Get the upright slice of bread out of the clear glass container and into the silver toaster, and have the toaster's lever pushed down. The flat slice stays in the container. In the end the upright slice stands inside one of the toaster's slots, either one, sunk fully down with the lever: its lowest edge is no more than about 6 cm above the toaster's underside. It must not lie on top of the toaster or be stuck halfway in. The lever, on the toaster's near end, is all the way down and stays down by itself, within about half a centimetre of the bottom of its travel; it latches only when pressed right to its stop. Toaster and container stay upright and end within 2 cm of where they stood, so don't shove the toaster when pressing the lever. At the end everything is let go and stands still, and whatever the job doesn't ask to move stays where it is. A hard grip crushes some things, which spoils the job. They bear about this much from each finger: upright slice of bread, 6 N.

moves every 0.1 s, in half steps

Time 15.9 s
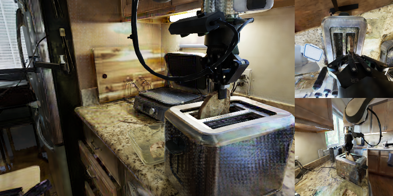C517 R543534356506600503465500594008e435429309

R515532506
R515528506
R515528506
R515530506
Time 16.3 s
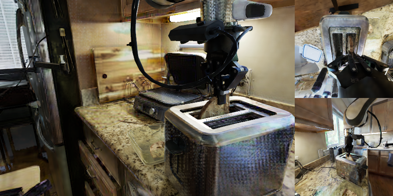C517 R543537356506600503465500594008e437429309

R515524506
R515524506
R516524505
R516524505
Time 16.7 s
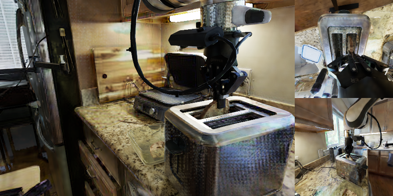C517 R543540356506600503465500594008e438429309

R516520505501498497510
R515514506501498497510
R514510504501498497507
R514508504
